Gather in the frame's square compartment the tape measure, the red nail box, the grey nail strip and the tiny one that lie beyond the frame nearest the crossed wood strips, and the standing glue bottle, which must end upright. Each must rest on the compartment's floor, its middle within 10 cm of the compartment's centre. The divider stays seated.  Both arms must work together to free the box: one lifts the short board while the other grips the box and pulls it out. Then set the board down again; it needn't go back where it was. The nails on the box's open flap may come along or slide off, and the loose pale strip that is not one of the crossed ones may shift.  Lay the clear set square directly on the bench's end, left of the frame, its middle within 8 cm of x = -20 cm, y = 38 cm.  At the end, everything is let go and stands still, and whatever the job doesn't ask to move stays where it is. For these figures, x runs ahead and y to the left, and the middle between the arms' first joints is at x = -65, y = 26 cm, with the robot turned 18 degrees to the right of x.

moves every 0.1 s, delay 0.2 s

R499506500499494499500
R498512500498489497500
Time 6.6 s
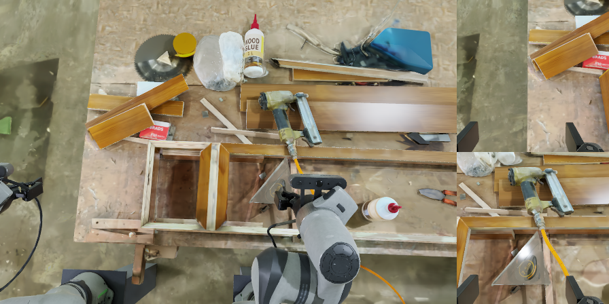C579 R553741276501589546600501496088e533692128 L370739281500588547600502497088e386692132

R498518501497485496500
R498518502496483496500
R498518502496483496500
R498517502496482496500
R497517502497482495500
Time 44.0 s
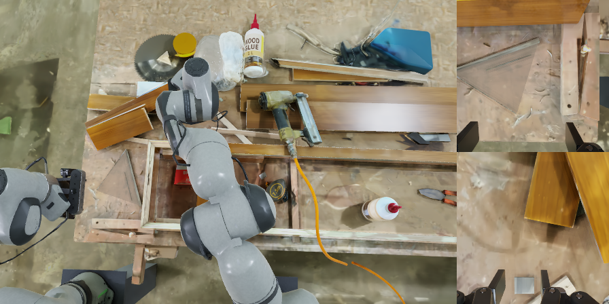C579 R476825358493600498484501599040e505708254 L390788274517598501497501400088e367672165

R509502500501494495500
R506502499501496496500
R504501499
R502500499
R502500499
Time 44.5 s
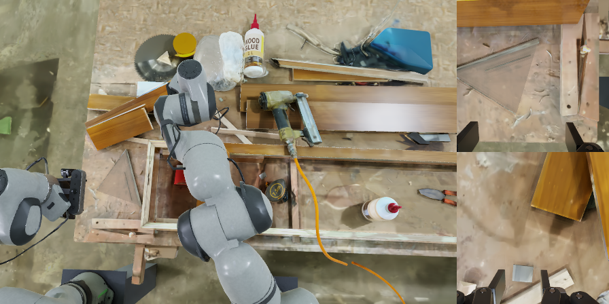C579 R479826358500600500476500597040e504708253 L390788274517598500498501400088e367672165

R501500498
R501500498
hold
hold
hold
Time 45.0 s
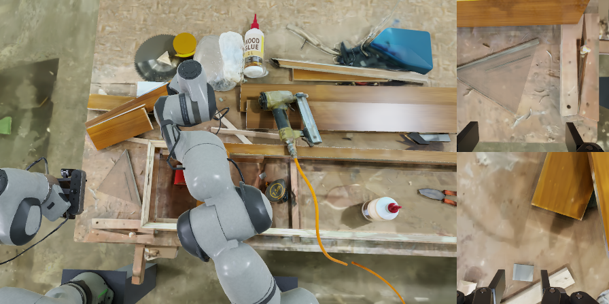C579 R479826358500600500476500597040e504708253 L390788274518598500498501400088e367672165

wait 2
R501503499500498500500
R501506499500496500500
R502508500500495500500
R502508501500495500500
R502508501500496500500
R501507501500496500500
R501507500500495500500
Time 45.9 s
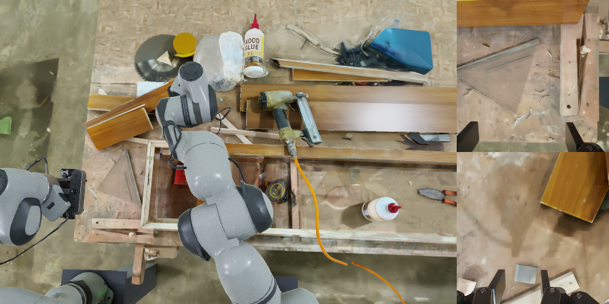C579 R480829357500600499469501595040e504709254 L390788274518598500498501400088e367672165

R501508500500495500500
R501507501501497500500
R501507501
R500507501
R500505501
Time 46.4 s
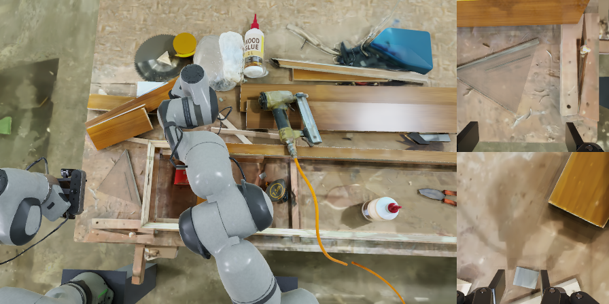C579 R481832357500600500463500593040e504710255 L390788274517598500498501400088e367672165

R499504502
R499504501
R500506501
R500507502
R500505502
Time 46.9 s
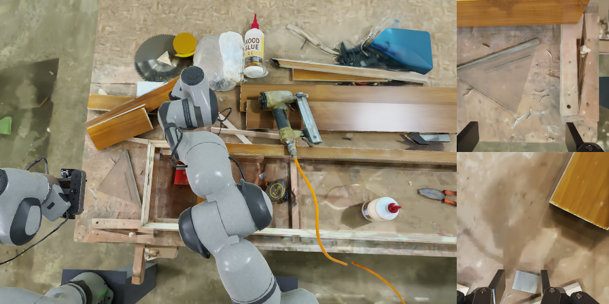C579 R481834357501600500463501593040e504711255 L390788274517598500498501400088e367672165

R499504502
R499504501
R499505501
R499506501
R499508501
R499509501
R500510501
R500500500
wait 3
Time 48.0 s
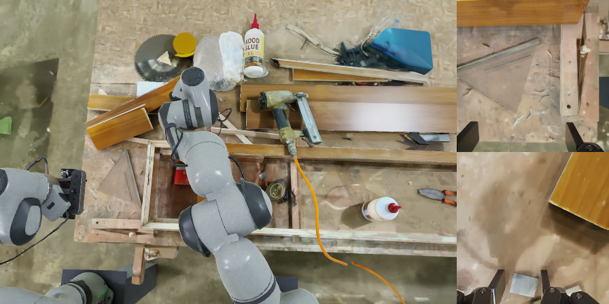C579 R481836357501600500463500593040e504712255 L390788274517598500498501400088e367672165

R500500500500500500460
R500500500500500500460
R500501500500500500464
R500501500500500500472
R500501500500500500472
R500501500500500500472
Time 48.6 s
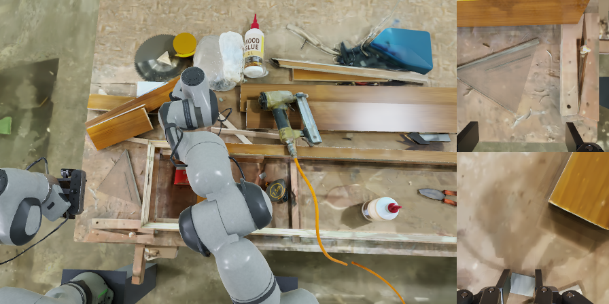C579 R481835357500600500463500593028e504710255 L390788274517598500498501400088e367672165

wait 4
R500495500
R500489500
R500473500
R500459500
R501453499
R501456499
R501476500
R501492500
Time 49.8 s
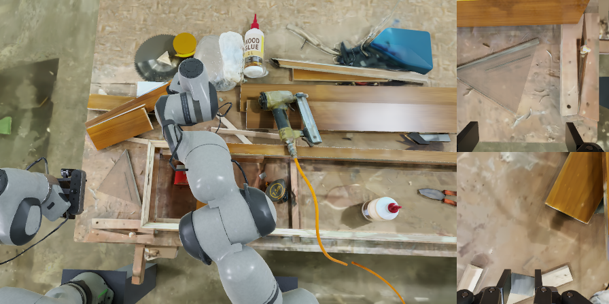C579 R480818357500600500463500593027e505704251 L390788274517598500498501400088e367672165

R502502501
R501500502
R500495502
R501496501
R501498500
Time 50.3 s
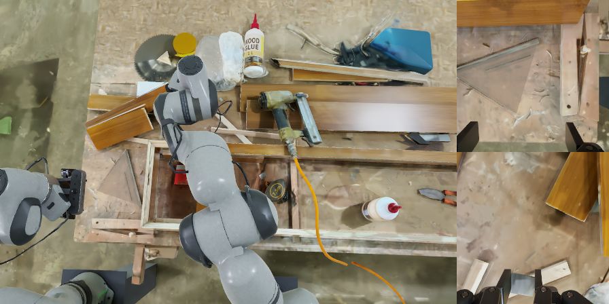C579 R480816357500600500463500593027e506702250 L390788274517598500498501400088e367672165

hold
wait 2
R494490489500500501490
R489480478499501502490
R485473468499501503490
R485474467499501503490
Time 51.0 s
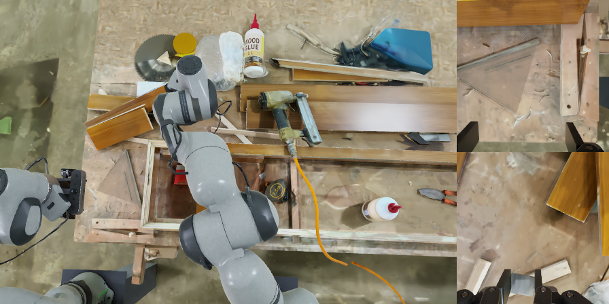C579 R478812353499600500464500593027e506698247 L390788274517598500498501400088e367672165

R487481469499502503490
R486484471499502503490
R491491481
R491494480500500503490
R488495475500501503490
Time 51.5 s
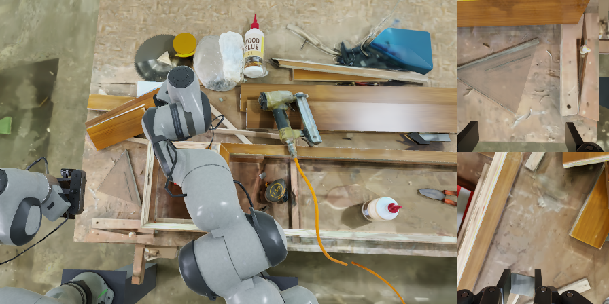C579 R471801338495600498466500594027e508686236 L390788274517598500498501400088e367672165

R484494466499501503490
R484495467499501503490
R486501470499501503490
R487504470500501503490
R485503468500501503490
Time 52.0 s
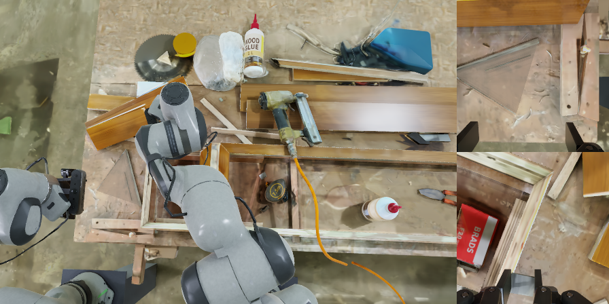C579 R465799324490599496467500594027e511679227 L390788274517598500498501400088e367672165

R484503468499502503490
R486503469499502503490
R485504470
R485503469500501503490
R485503469499501503490
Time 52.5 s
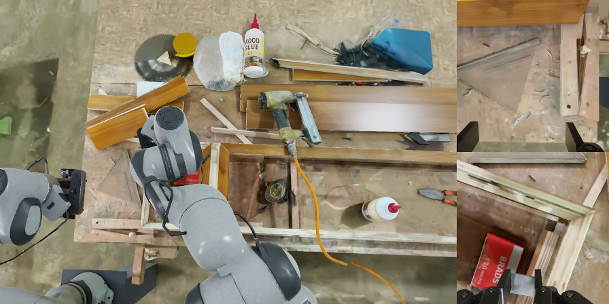C579 R457801307486599495469500595027e513675220 L390788274517598500498501400088e367672165

R487506471499501504490
R486509471499501503490
R487518474500501503490
R489523478
R495530489
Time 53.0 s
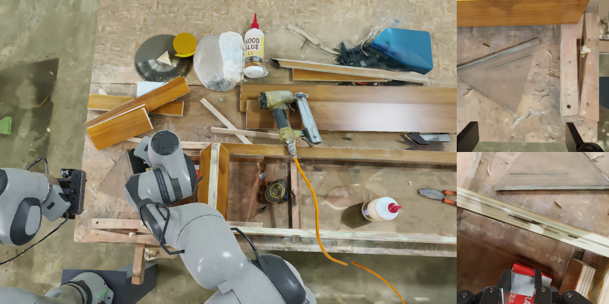C579 R450805291481598494471500596027e513673216 L390788274517598500498501400088e367672165

R497533497
R498534502
R498530501
R498518501
R499514501
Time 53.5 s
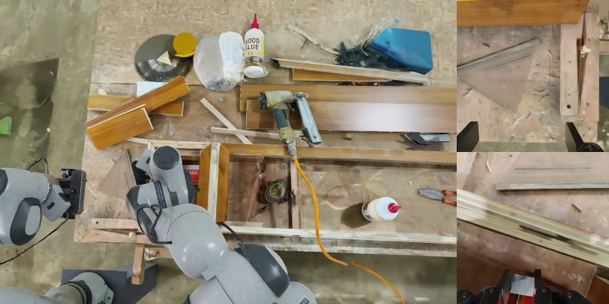C579 R449822288481598494471500596027e508677220 L390788274517598500498501400088e367672165

R499513501e499507512
R499516501e497508513
R499513502
R498509501
R498507500
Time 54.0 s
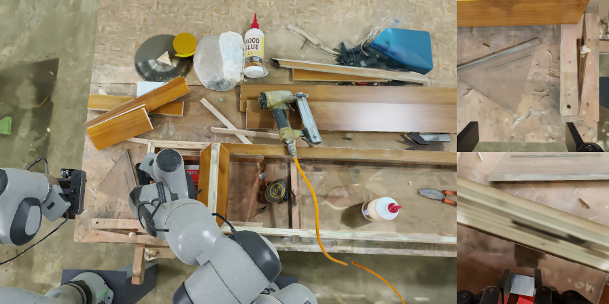C579 R449829288481598494471500596027e505680225 L390788274517598500498501400088e367672165

R499508500
R499508501
R498508501
R499507501
R499504501
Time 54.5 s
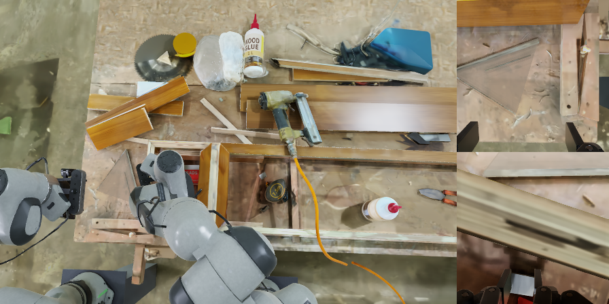C579 R449833288481598494471500596027e503682227 L390788274517598500498501400088e367672165

hold
hold
hold
hold
hold
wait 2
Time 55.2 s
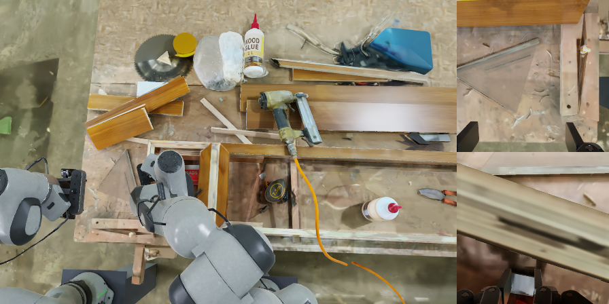C579 R448834288481598494471500596027e503683228 L390788274517598500498501400088e367672165

R500499500499500500514
R500499500499500500512
R500499500500500500512
R501499499500500500505
R501485499
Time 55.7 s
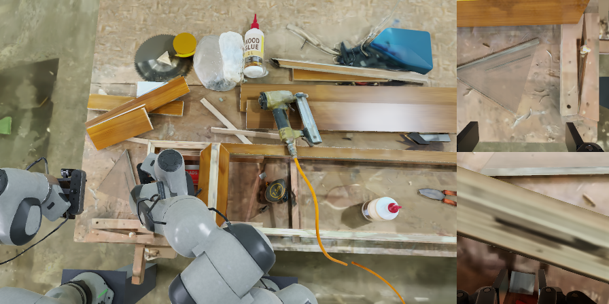C579 R448834289480598494471500596039e504682227 L390788274517598500498501400088e367672165

R500469500
R506455509500499499500
R513454516501498498500
R518458526501498497500
R518460528501497497500
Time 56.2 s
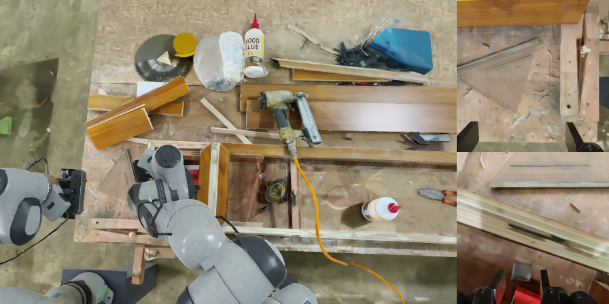C579 R450818292481598495469499595039e509677222 L390788274517598500498501400088e367672165

R518461530500496497490
R519461529500496497490
R518467529501496497493
R518473529501497497500
R518486529501497497500
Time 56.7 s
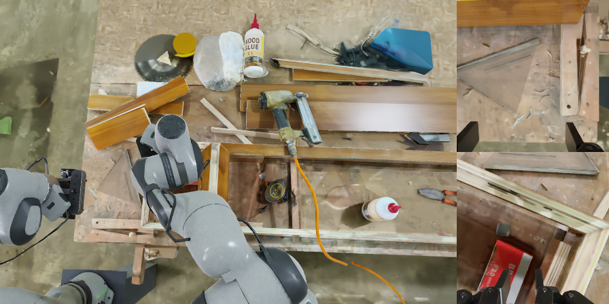C579 R459797308485599496463498593029e515674220 L390788274517598500498501400088e367672165

R518493531500497497500
R517503530500497497500
R516508529500497497500
R517513528501497498500
R516515527501497498500
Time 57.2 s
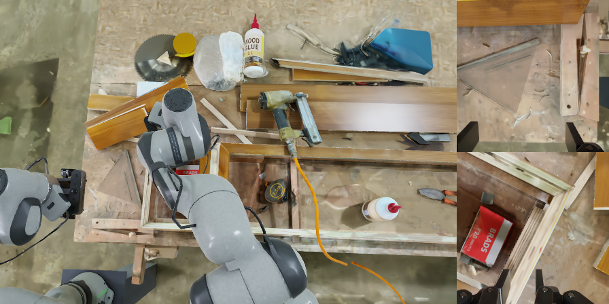C579 R468795324489599496458499591029e514677226 L390788274517598500498501400088e367672165

R516515527
R515515527500498498500
R515515528500497498500
R515515527500497498500
R515515527501498498500
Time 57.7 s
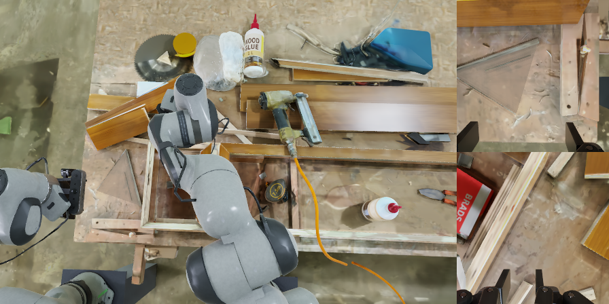C579 R476803338492600497454499589029e512685236 L390788274517598500498501400088e367672165

R516515527501498498500
R515516528500497498500e504520522
R515516528500497498500e504522523
R516515528500498498500
R515514527501498498500
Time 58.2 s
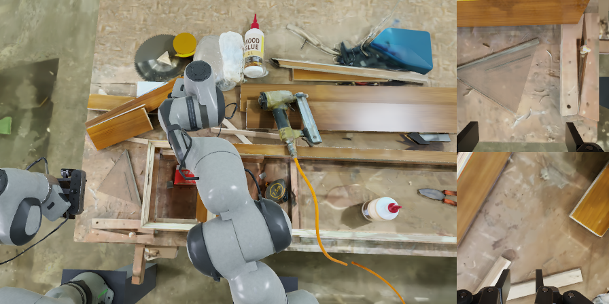C579 R484812352495600498449499586029e511695247 L390788274517598500498501400088e367672165

R514515526500497498500
R515515526500497498500
R510508517
R508506514
R507505512500499499500
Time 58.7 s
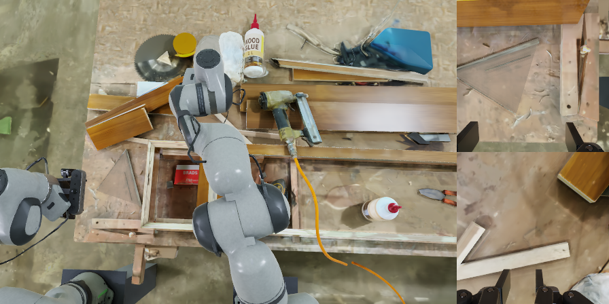C579 R491820364498600499446500584029e513707256 L390788274517598500498501400088e367672165

R510509516500498498500
R508508512
R504504509
R505501507
R506503507
